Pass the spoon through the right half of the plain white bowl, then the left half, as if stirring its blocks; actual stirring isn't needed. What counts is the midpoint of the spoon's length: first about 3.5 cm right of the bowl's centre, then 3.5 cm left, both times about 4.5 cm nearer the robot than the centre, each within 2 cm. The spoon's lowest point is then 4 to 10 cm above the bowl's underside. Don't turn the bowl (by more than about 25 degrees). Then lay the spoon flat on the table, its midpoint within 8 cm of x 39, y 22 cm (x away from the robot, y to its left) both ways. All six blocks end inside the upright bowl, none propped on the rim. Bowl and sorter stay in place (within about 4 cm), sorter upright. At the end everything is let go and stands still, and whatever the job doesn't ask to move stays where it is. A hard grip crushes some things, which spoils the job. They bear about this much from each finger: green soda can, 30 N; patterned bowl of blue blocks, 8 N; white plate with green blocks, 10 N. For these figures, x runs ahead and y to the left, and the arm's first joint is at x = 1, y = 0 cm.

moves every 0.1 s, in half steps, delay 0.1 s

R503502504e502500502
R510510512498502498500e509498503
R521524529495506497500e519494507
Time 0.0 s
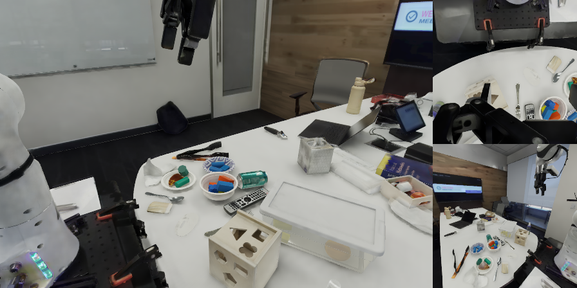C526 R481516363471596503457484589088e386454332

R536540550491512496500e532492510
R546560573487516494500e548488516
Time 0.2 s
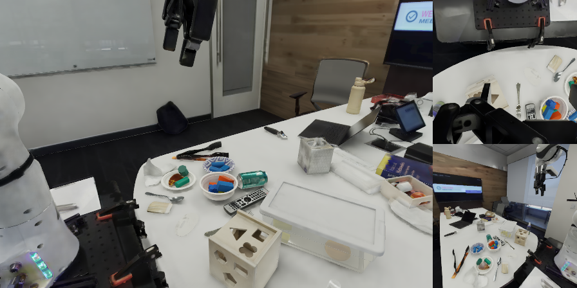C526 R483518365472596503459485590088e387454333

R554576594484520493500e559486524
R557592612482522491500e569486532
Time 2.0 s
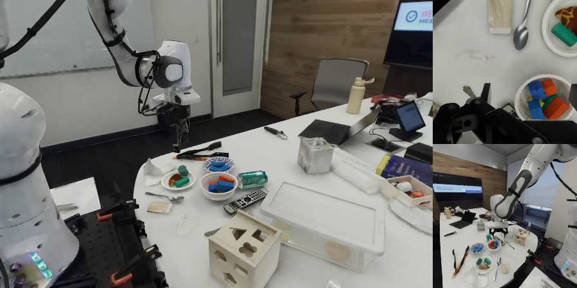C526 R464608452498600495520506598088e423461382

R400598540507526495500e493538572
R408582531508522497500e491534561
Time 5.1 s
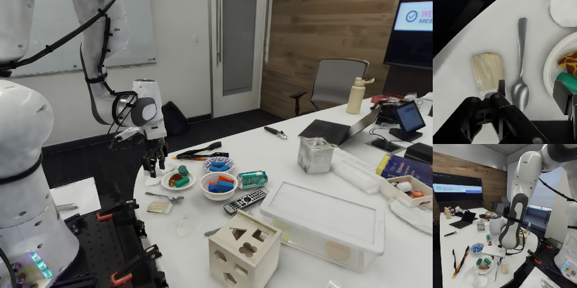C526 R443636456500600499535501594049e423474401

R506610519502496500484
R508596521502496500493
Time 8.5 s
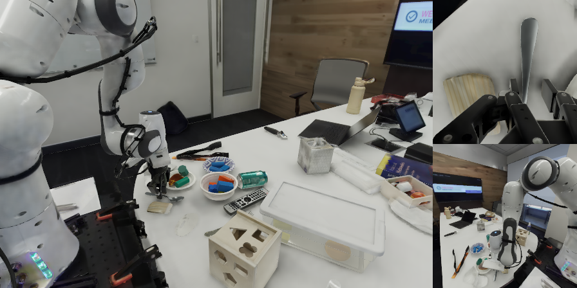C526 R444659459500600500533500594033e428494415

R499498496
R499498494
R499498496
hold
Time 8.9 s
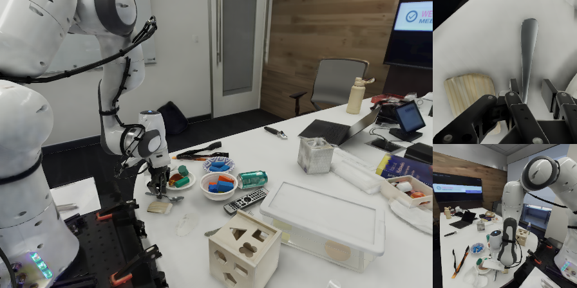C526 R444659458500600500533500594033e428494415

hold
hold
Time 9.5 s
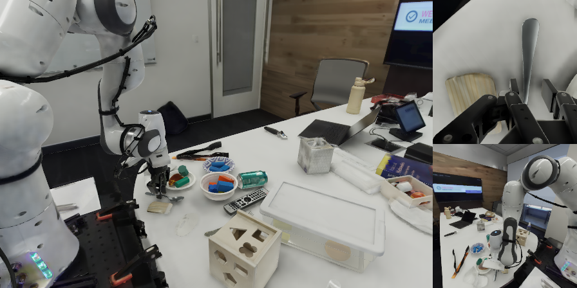C526 R444659458500600500533500594030e428493415

R500502500500502498470
R500502500500502498479
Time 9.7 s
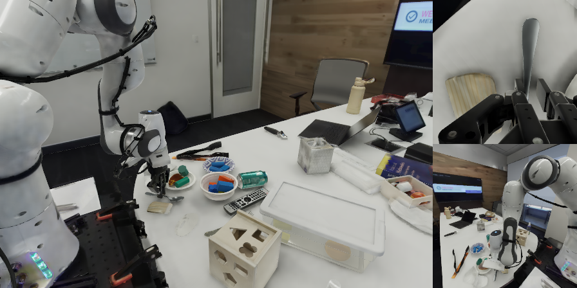C526 R444659458500600500533500594012e428493415

R500500500500502498488
R500500500500502498492
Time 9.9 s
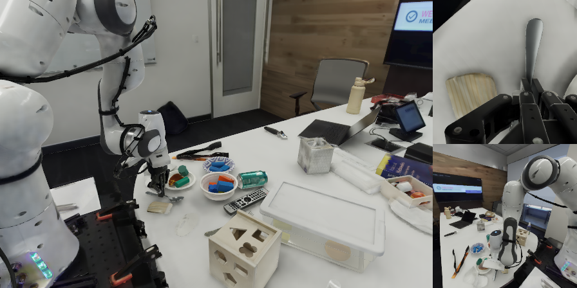C526 R444659458500600500533500594008e428493415

R500500500500502498492
R502500500500500500492
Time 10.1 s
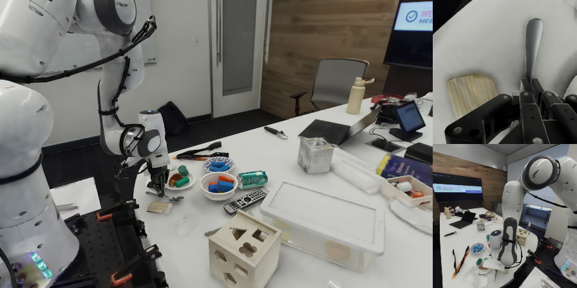C526 R444659458500600500533500594008e428493415

hold
hold
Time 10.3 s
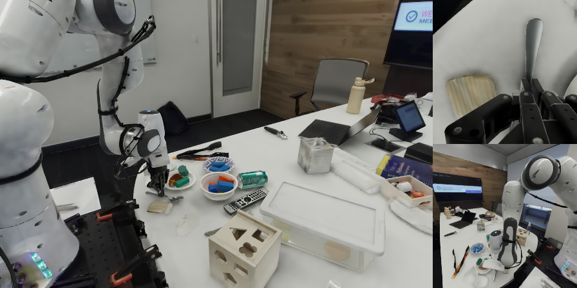C526 R444659458500600500533500594008e427493415

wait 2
R502472500498498502493
R502444500499496504492
R504400497499492508493
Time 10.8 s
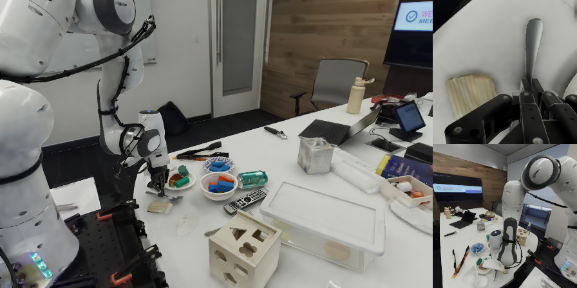C526 R444658459500600500533499594008e427492414

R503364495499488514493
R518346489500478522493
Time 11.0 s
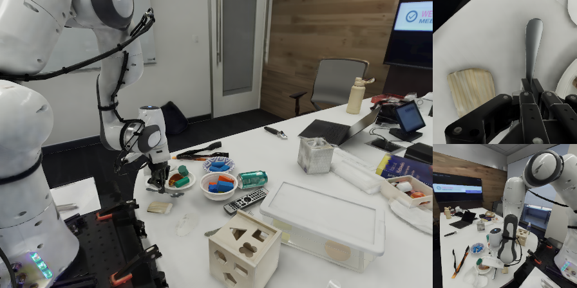C526 R445651459499600500533500594008e429486410

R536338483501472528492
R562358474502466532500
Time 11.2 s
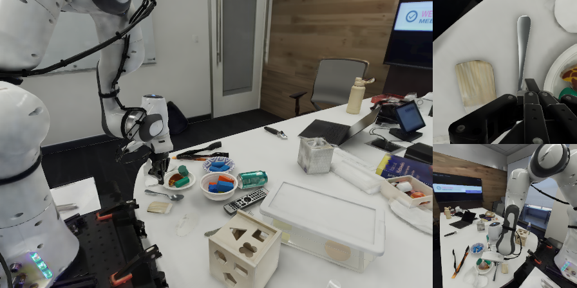C526 R446640460492600500528502596000e433479402

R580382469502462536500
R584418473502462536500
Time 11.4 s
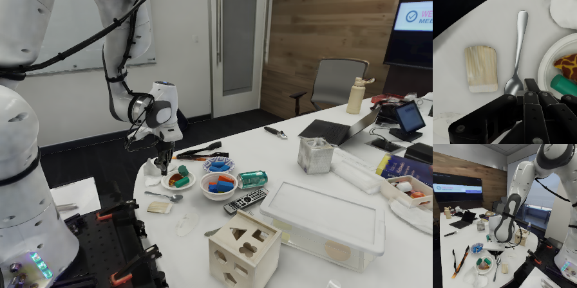C526 R453630456485599499520504598000e438473392

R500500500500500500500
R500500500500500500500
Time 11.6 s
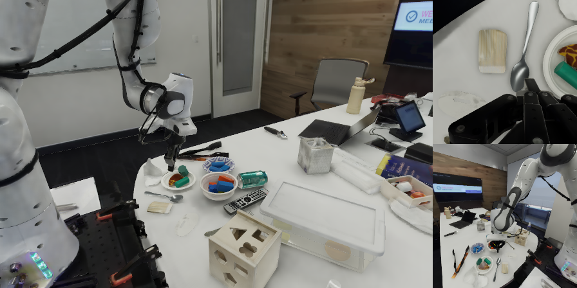C526 R460625453480598498515505599000e441471387

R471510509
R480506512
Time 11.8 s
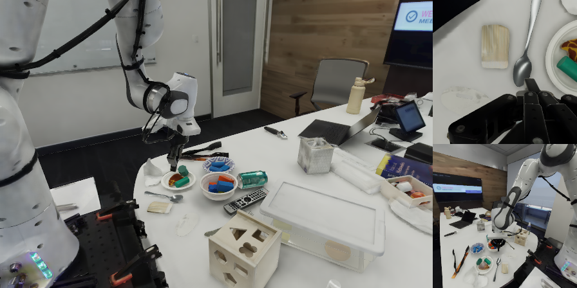C526 R457626452480598497515507599000e441471387

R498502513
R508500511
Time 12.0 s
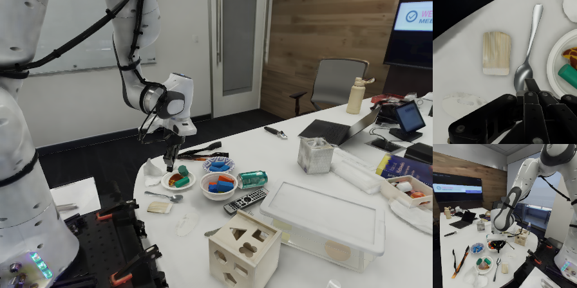C526 R455627453480598496515507599000e440471388

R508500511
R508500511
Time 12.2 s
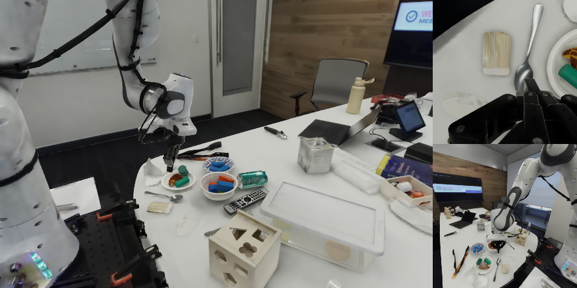C526 R456627453480598496515507599000e440471388

R506500509
R503502506
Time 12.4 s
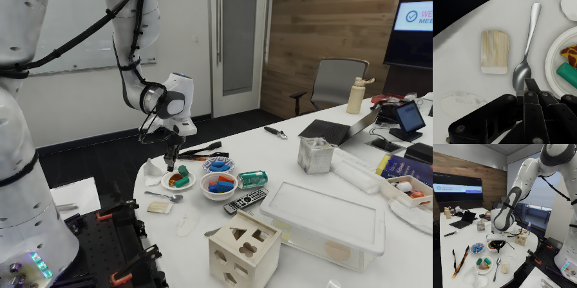C526 R456626453481598497515506599000e440471388

R501502504
hold
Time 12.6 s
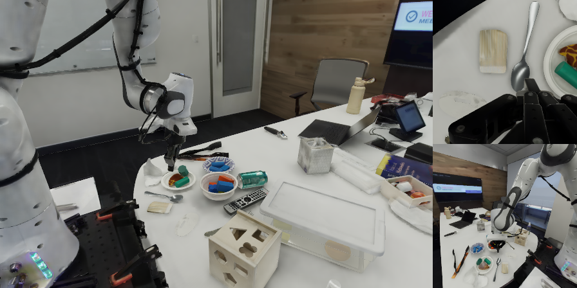C526 R457626454481598498515505599000e440471388

hold
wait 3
R487528506501506494533
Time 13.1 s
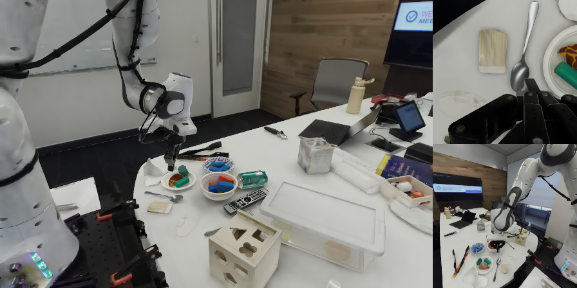C526 R457626454481598498515505599000e440471388

R474554515501512486533
R472552513500512488530
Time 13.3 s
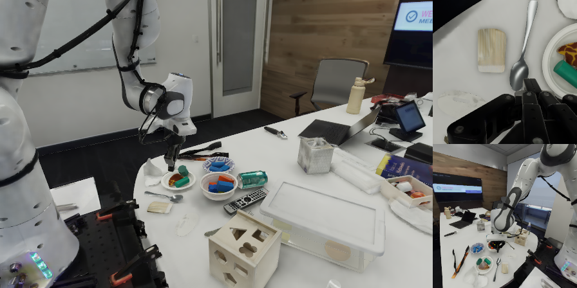C526 R456628455484599499518504598011e439472390

R462566515499514486521
R462572517501516484513
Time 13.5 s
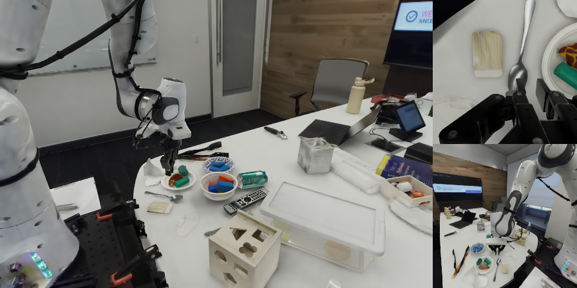C526 R453633456488599499521504598028e438474394

R464582517502518479505
R470568512501514484500
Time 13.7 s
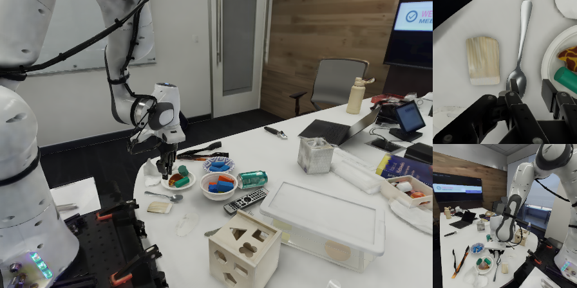C526 R451638457493600500526501597033e435477399

R475572511500512488500
R485568509500510490500
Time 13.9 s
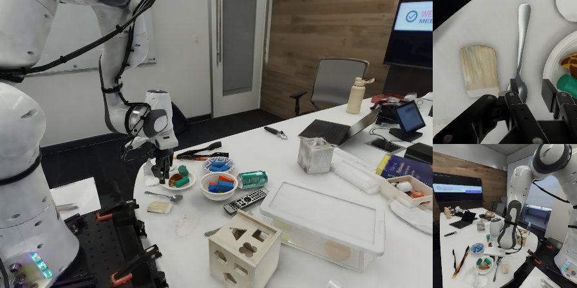C526 R447643458497600501529500596033e431480404

R496568511501510492500
R498564513501508492500
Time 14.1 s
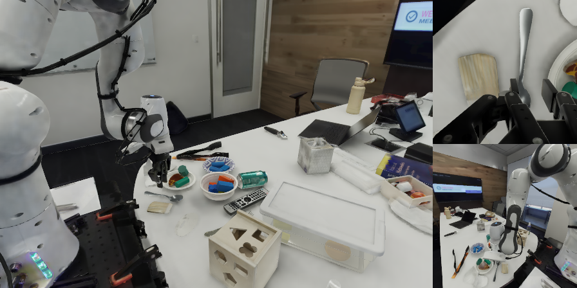C526 R446647458499600501531499595033e429483408

R502558512501506496500
R504552511
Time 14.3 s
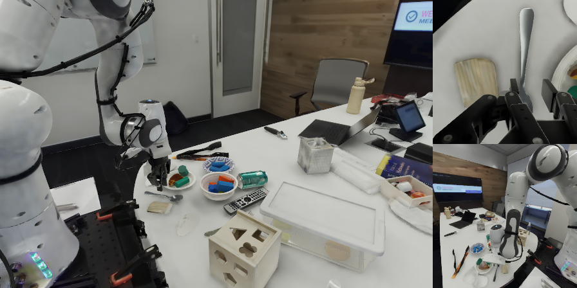C526 R445651458501600501532498595033e428487411

R506544509
R508536509
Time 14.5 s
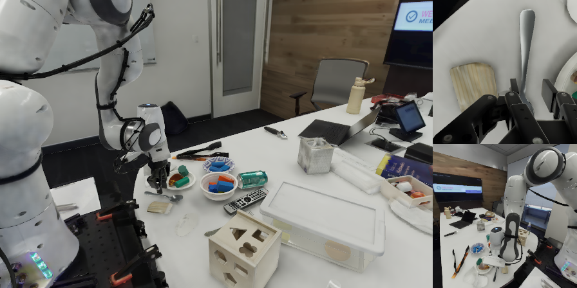C526 R445654458502600501532498595033e427489413

R508532509
R503530508
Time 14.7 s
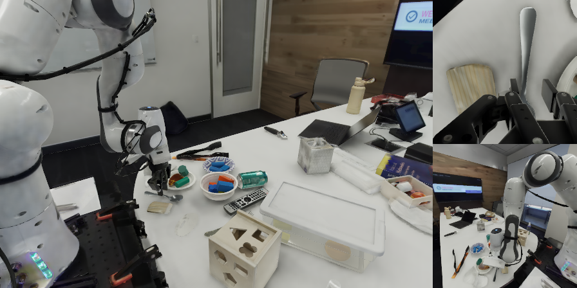C526 R446656458502600502533498595033e428491414

R503530508
R503528506
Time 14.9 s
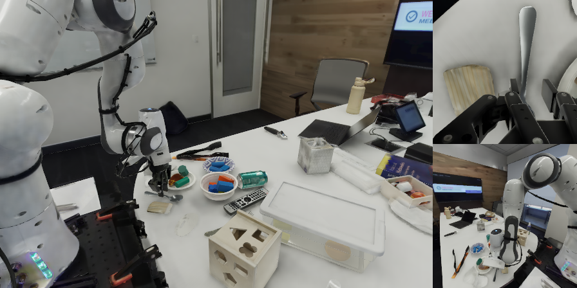C526 R446657459502600502533498595033e428492415

R503524506
R503518506
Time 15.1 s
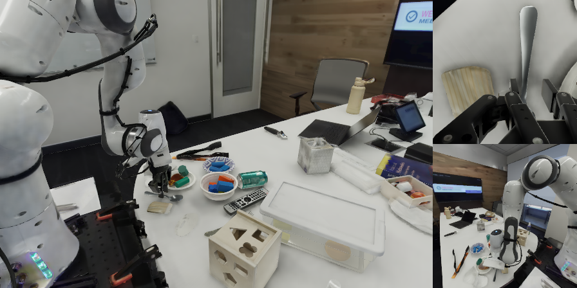C526 R446659459502600502533498595033e428493415

R501512506
R501510506
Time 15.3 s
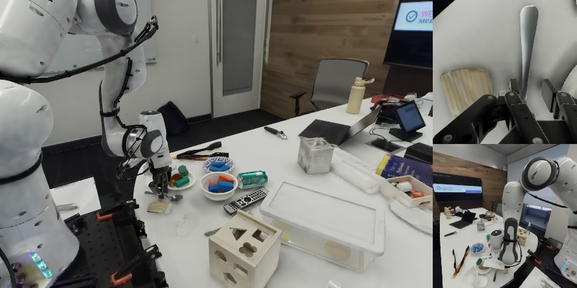C526 R446659459502600502533498595033e428494415

R501508506
R501508504
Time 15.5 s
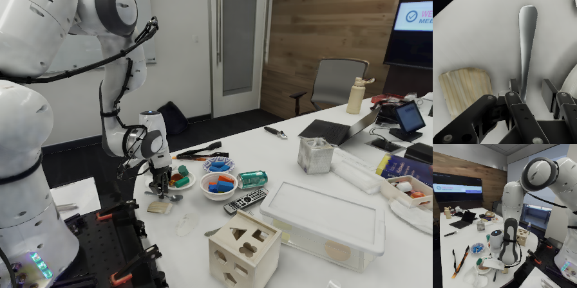C526 R446660459502600502533498595033e429494416

R500506502
R500504500
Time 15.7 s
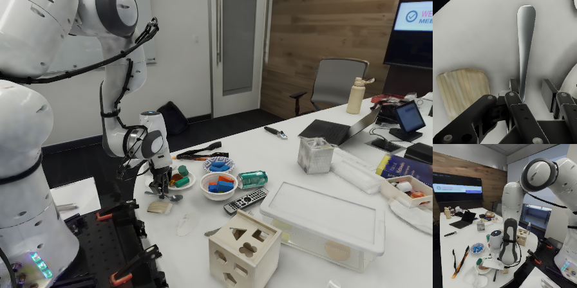C526 R446660459502600502533498594033e429495416

hold
hold
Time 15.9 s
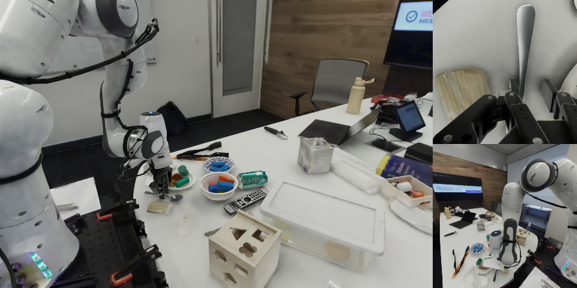C526 R446660460502600502533498594033e429495416

hold
R497500492496500503500
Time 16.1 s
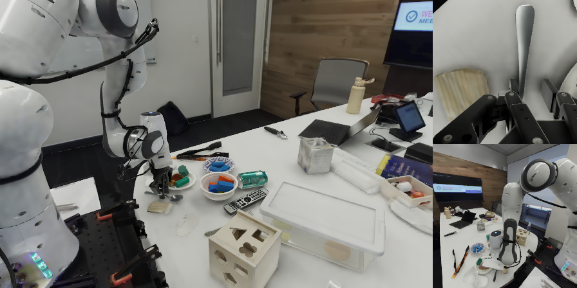C526 R447660460502600502533498594033e429495416

R494500487
R491500481494500503500
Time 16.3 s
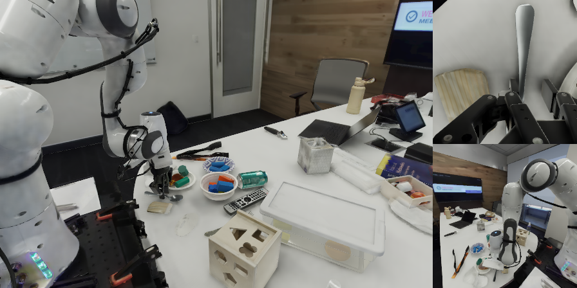C526 R447660460502600502534498594033e429495416

R491500481494500503500
R491500481494500503500
R491500481494500503500
R491500481494500503500
R491500481494500503500
R491500483494500503500
R491500481494500503500
R491500481494500503500
R491498483494500503500
R491494483494500503500
R491494483494500503500
R491494481494500503500
R491494483494500503500
R491494483494500503500
R491494483494500503500
R491494481494500503500
R491494483494500503500
R491494483494500503500
R491474483494500503500
R491454483494500503500
R491456483494498503500
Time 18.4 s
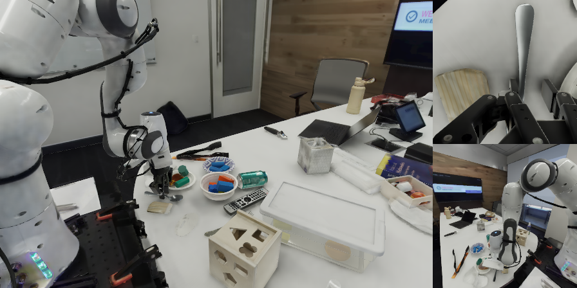C526 R447660459502600501534498594033e429494416

R491460483494498503500
R491476481494498503500
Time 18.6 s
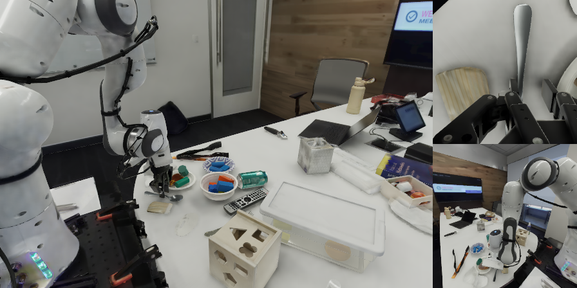C526 R447658460502600501534498594033e428493415

R490490479494498503500
R490498479
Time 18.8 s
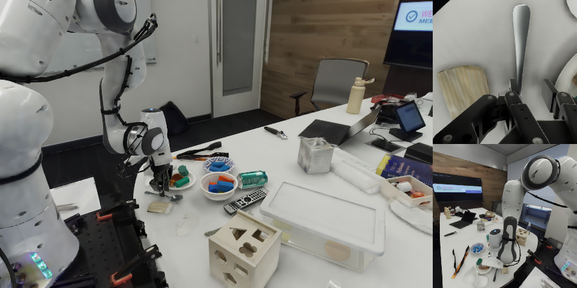C526 R447658460502600501534499594033e428493415

R491500481
R491506483
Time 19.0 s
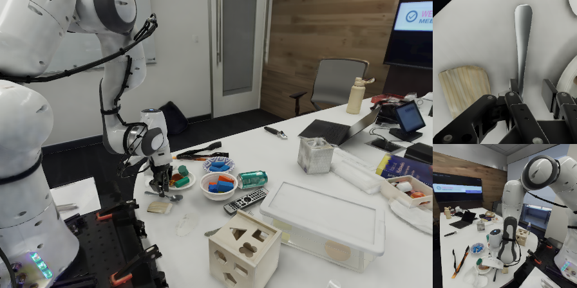C526 R447658459501600500534499594033e428493415

R491510485
R492508489
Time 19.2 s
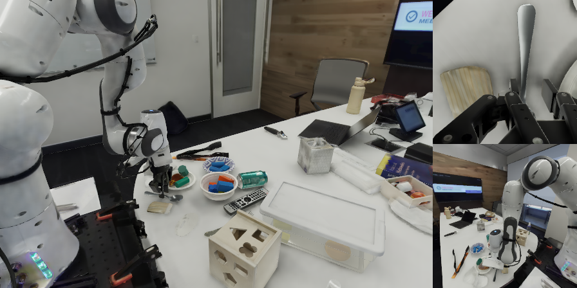C526 R446659458501600500534500594033e428494415

R495504493
R495500497
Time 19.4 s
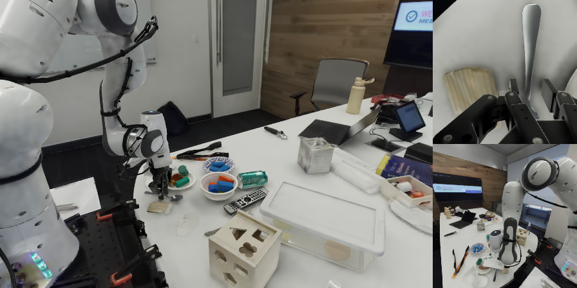C526 R446660457501600499534501594033e428494415

R496496499
R496496501
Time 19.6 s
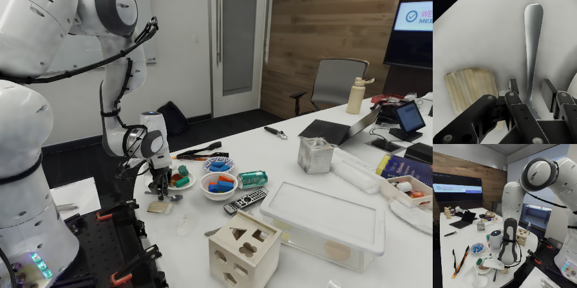C526 R446660457501600499534501594033e428494416

R496496501
R496496501
R496496499
R498496498
R500496498
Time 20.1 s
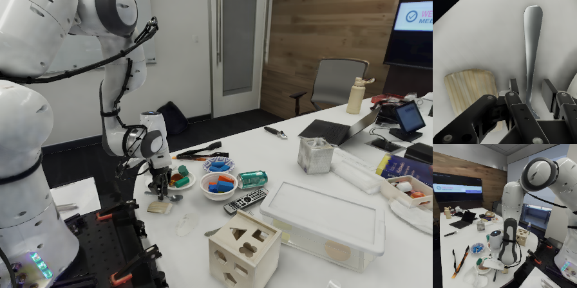C526 R445660458501600499534501594033e428494416

R500496498
R502496498
R502496498
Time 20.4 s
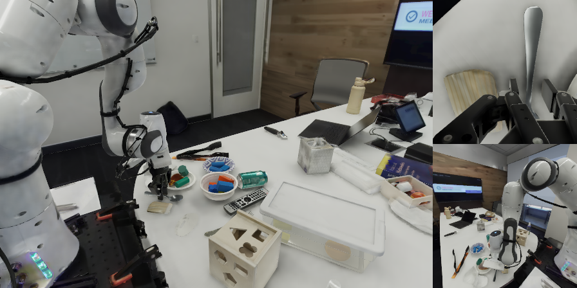C526 R445660458501600499534501594033e428494416

R502496498
R500496498
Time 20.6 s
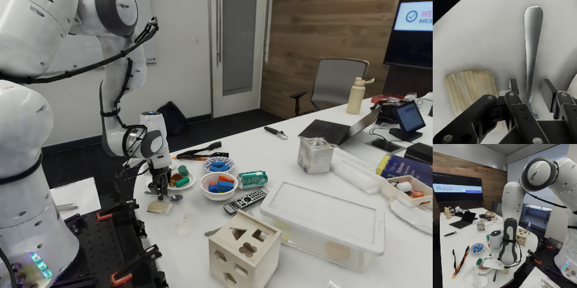C526 R446660458501600499533501594033e429494415

R500496498
R498496498
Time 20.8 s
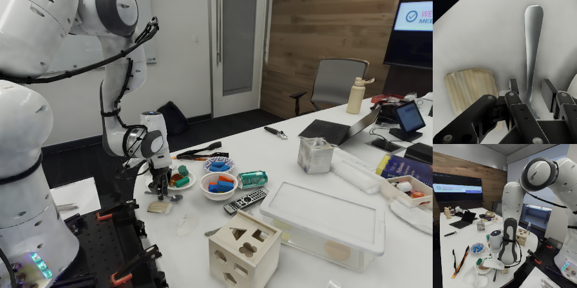C526 R446660457500600499533501594033e429494415

hold
hold
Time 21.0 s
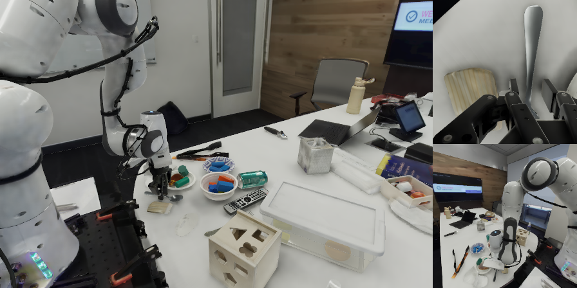C526 R446660458500600499533501594033e429494415

hold
hold
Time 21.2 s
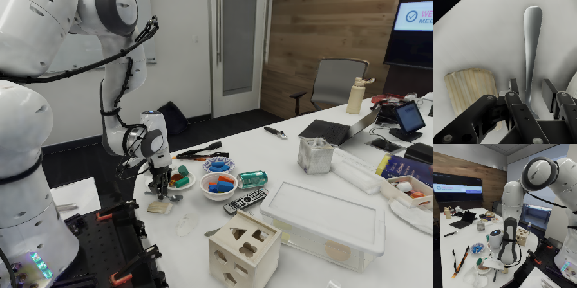C526 R446660458500600499533501594033e429494415

hold
R500500498500500500467
R500500498500500500467
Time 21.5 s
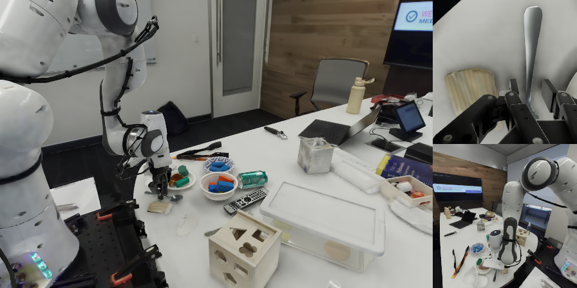C526 R446660458500600499533501594032e429494415

R500500498500500500469
R500500498500500500479
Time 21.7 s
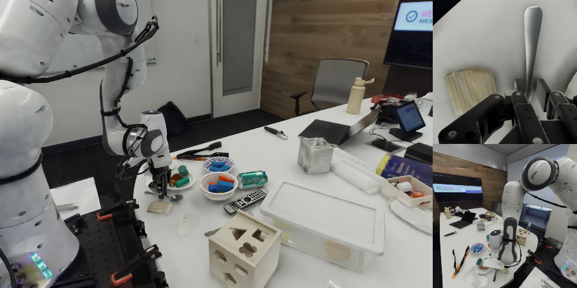C526 R445660458500600499533501594012e429494415

R500500498500500500488
R500500498500500500493
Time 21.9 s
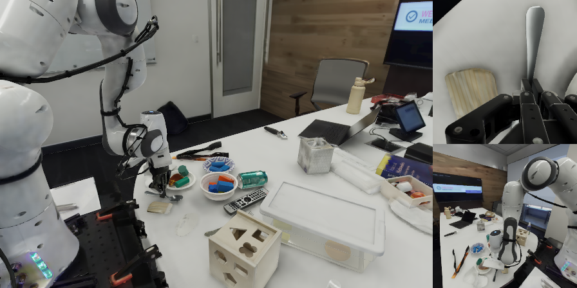C526 R445660457500600499533501594007e429494415

R500500500500500500493
R500500500500500500493
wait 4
R500472500500498502493
R500442500501496504493
R504400499502492510493
